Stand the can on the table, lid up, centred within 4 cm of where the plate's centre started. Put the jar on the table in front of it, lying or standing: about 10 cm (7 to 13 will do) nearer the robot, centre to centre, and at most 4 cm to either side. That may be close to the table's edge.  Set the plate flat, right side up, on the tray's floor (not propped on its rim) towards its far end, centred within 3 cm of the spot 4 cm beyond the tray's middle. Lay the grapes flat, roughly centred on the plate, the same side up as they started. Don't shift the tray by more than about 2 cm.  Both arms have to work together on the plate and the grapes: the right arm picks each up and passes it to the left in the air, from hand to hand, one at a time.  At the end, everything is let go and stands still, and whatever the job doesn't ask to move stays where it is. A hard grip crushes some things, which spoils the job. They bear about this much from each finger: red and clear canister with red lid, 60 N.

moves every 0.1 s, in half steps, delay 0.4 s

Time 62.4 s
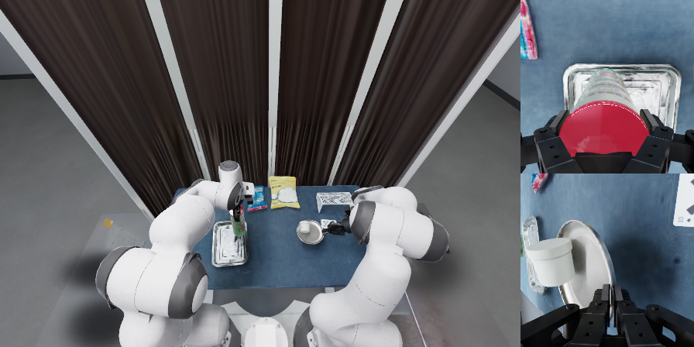C548 R575767384423564505563577496003e584633318 L468732390500600499511499401064e444619284

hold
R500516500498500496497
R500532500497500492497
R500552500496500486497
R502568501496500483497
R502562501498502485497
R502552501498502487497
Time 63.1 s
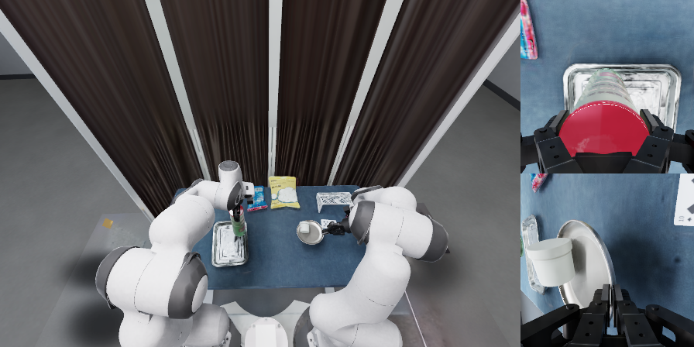C548 R575768383423564504563577496003e584634319 L467732390500600499511499401064e444619284

R503540503499500492497
R505532504502500494497
R505522507502500494497
R506516508504500495497
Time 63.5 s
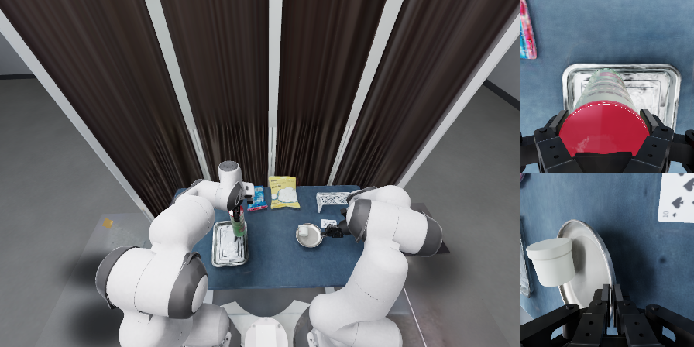C548 R574776383427568503568573494003e584636323 L467732389500600499511499401064e444619284

R503512508505498494497
R503510508505498494497
R502506507504500495518
R499504507504500495518
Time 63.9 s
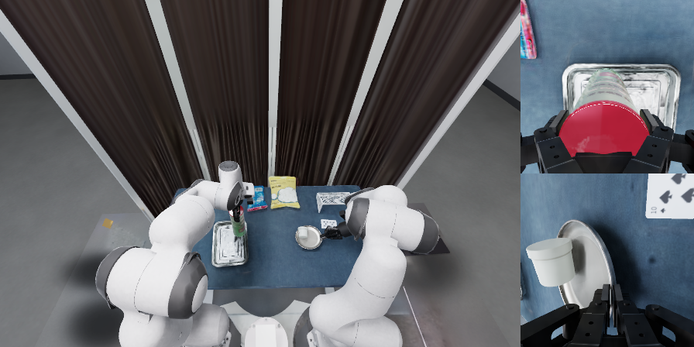C548 R574779383427568502568573493003e584637325 L467732389500600499511499401064e444619284

R499502504504500495517
R500504503502498494508
R511494502
R521482500
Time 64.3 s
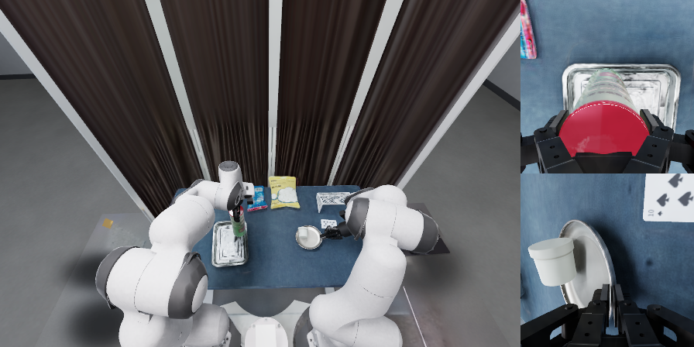C548 R574779383427568503568573493013e584638325 L467732389500600499511499401064e444619284

R530466500502496491500
R537450495501494487500
R521428494498486472518
R503412497496480456518
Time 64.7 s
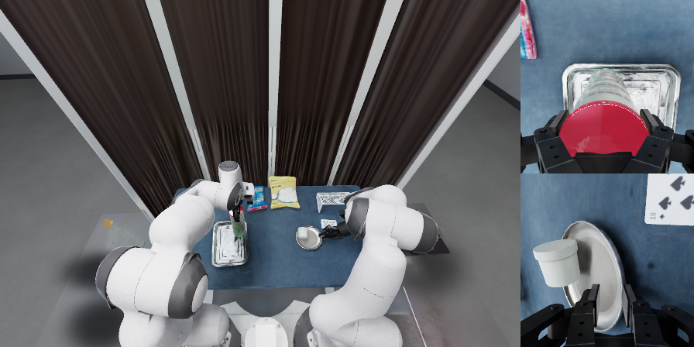C548 R575779384427569503568573494021e584637324 L467732389500600499511499401064e444619284

R469418499493474441529
R439432500496472432520
R406460498496468422527
R389486496498464418518
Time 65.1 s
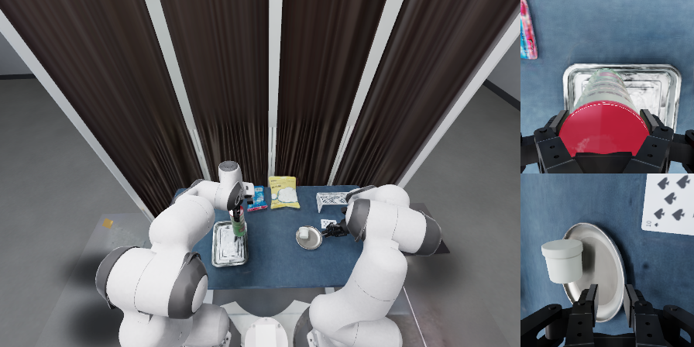C548 R579773385433575499575567499033e581634320 L467732390500600499511499401064e444619284

R388502497499466419527
R395510501501468426521
R424510502503476442517
R452508506506484457508
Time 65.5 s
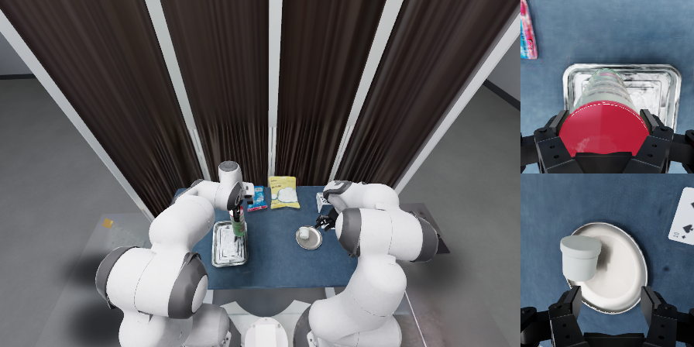C548 R567765388465593486592537512059e570627312 L467732390500600499511499401064e444619284

R485506508506492476500
R504504511505498486500
R512504513505500491500
R512504513505502494500
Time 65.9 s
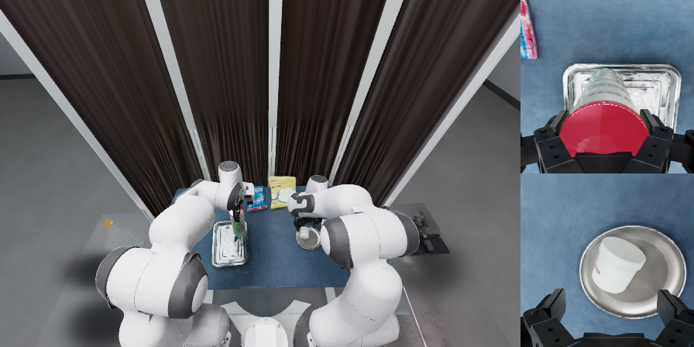C548 R550766387499598481596506528085e562626311 L467732390500600499511499401064e444619284

R511502512504502495500
R509502511504502495500
R508502509
R505502507
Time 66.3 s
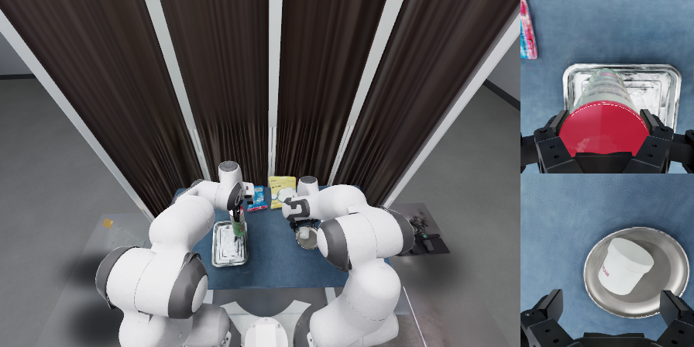C548 R550767387503598482596502529085e560626311 L467732390500600499511499401064e444619284

R503502503
hold
hold
hold
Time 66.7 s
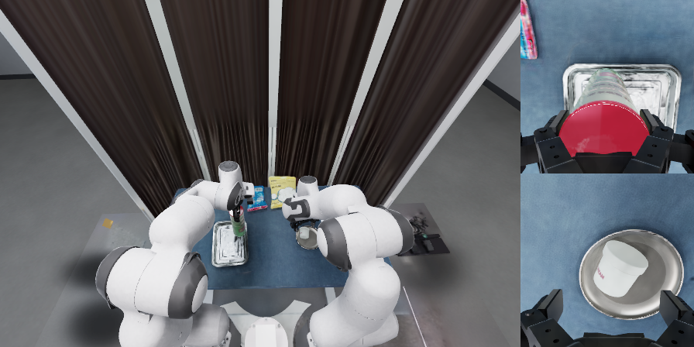C548 R551767388505598483596500528085e560626311 L467732390500600499511499401064e444619284

hold
hold
R498500499500510500500
R500502500500520500500
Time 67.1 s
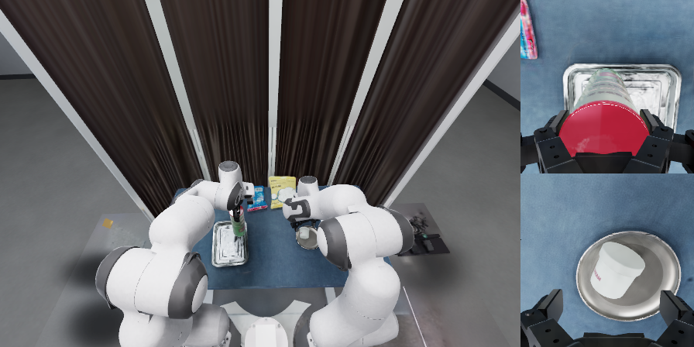C548 R551767388505598483596500528085e560627311 L467732390500600499511499401064e444619284

R502502501500536500500
R503504503502548501500
R503506503500558503500
R503506503500560503500
R502524501500548503490
R502542501500536503490
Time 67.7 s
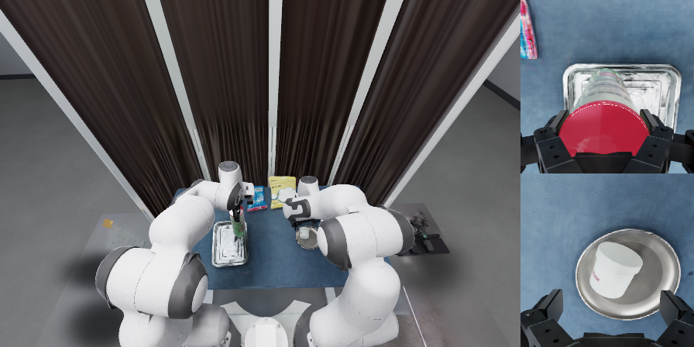C548 R552767389504598483599498515085e560627311 L467732390500600499511499401064e444619284

R498560499499522504491
R498570496497514503500
R498568496497508503500
R498564499
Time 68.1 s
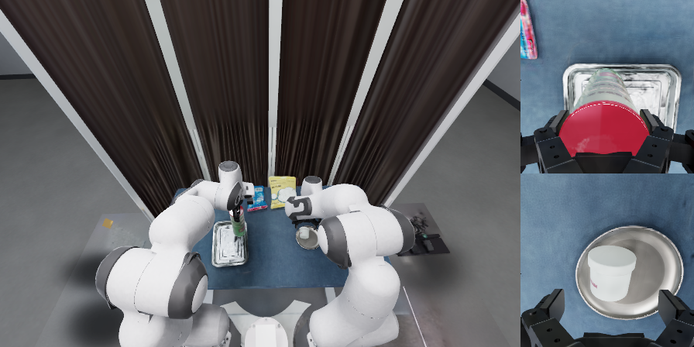C548 R552769389500599484599498490075e561628314 L467732390500600499511499401064e444619284

R497542503
R496522505
R496506507
R495496506
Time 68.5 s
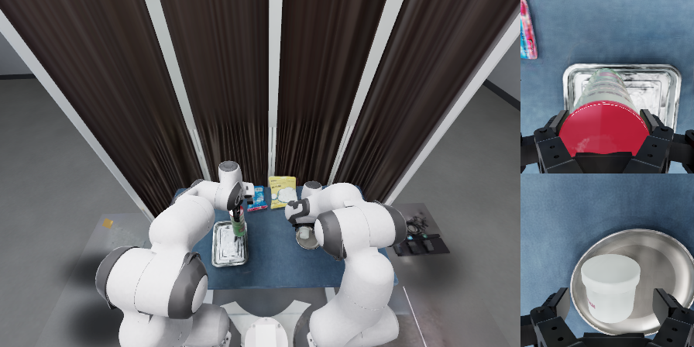C548 R553779388499598483599498485073e560631319 L467732390500600499511499401064e444619284

R496496505500502503460
R496498502500502503460
R497498500500500503460
R498498499502500501460
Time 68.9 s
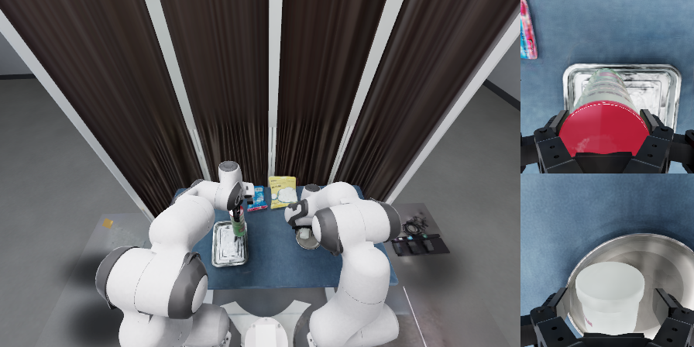C548 R553782389499598482599498485073e560633322 L467732390500600499511499401064e444619284

R500500497500498500460
R500502494500498500460
R500482494500498500460
R500464494500498500460
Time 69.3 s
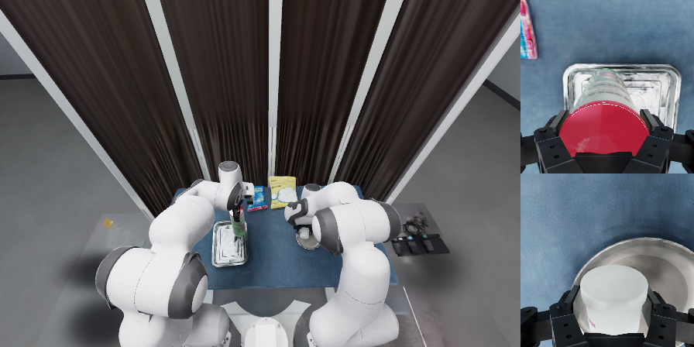C548 R552782390498599483599499483047e560633322 L467732390500600499511499401064e444619284

R501444493
R501428493
R501436490
R503450487
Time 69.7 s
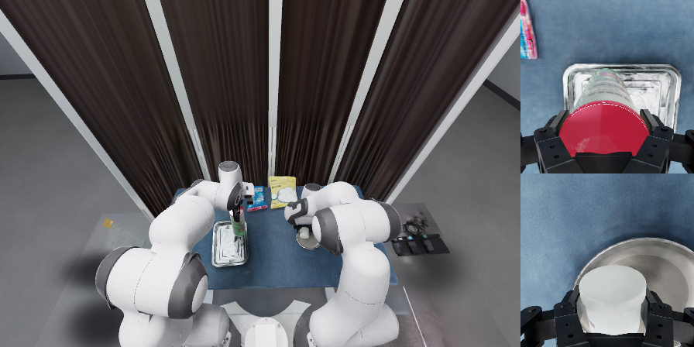C548 R552781390498599483599499483047e560632321 L467732390500600499511499401064e444619284

R505468486
R505480483
R505484483
R505484486
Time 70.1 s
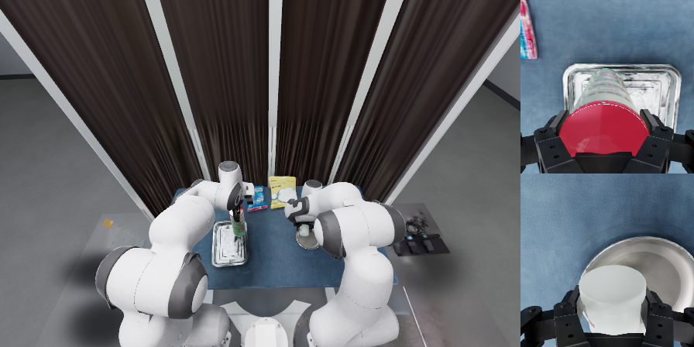C548 R552775391497599484599500483047e560630318 L467732390500600499511499401064e444619284

R505484488
R504486493
R501492496
hold
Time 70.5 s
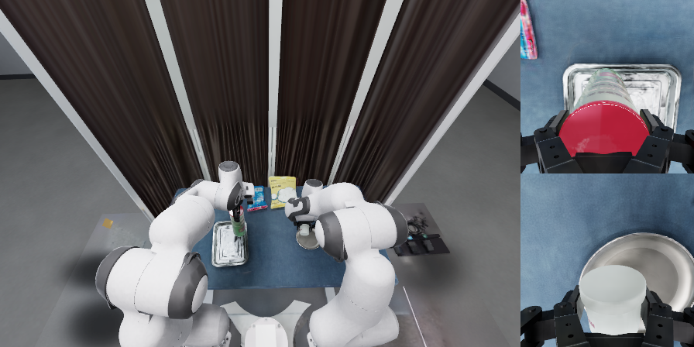C548 R552774390497599484599500483047e561629317 L467732390500600499511499401064e444619284

hold
R502504501
R502504501
R500504503
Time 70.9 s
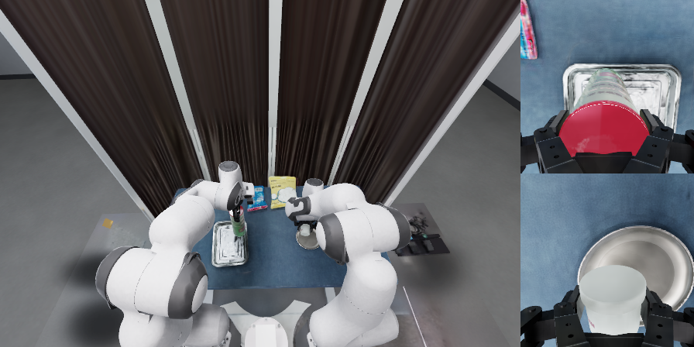C548 R552772389497599483599500484047e561628315 L467732390500600499511499401064e444619284

R500504503
R500504503
R500504503
R500504503
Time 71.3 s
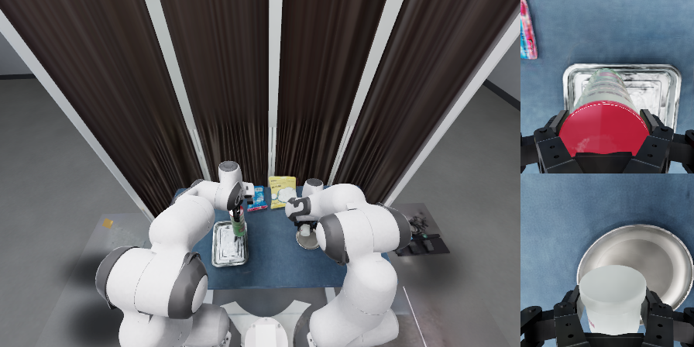C548 R552772389498599483599499484047e561628314 L467732390500600499511499401064e444619284

R500504503
R502504489
R507504474
R513506440
R520502411500498500490
R526498382
R531494362507496501490
R529494371509496502490
R528494383509496502490
R520510417509496502490
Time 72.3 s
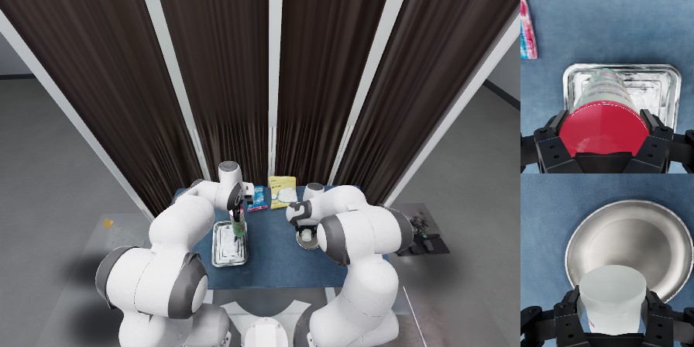C548 R554775378498598479599498484047e561627311 L467732390500600499511499401064e444619284

R515526444509498502490
R511534470509498502490
R509536487506498502490
R506526500506498502490
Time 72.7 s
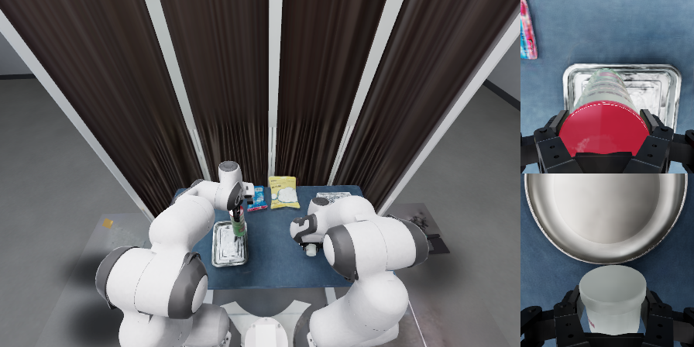C548 R557776360499598479599498484047e562623303 L467732390500600499511499401064e444619284

R505518507
R503512508505500504523
R503508508505500504523
R503506508505500504523
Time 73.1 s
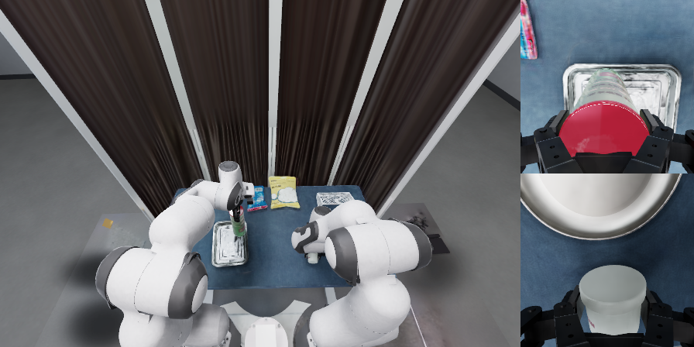C548 R558780356499598481599498485047e563623302 L467732390500600499511499401064e444619284

R502506507503500503516
R499488502502500501508
R497472500
R499440504
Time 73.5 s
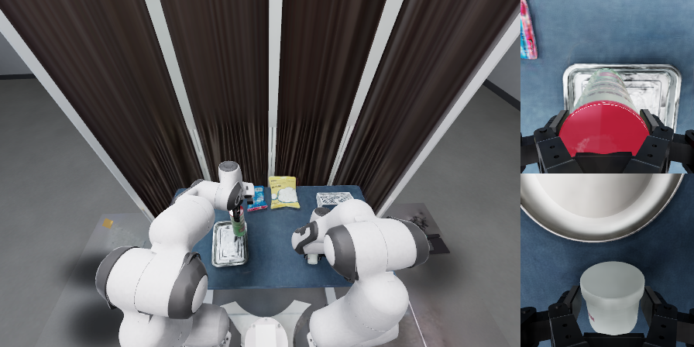C548 R559781356498598482599499485062e563623304 L467732390500600499511499401064e444619284

R502410507502498501500
R516404530506496502493
R532408552510494504493
R553442582513492506484
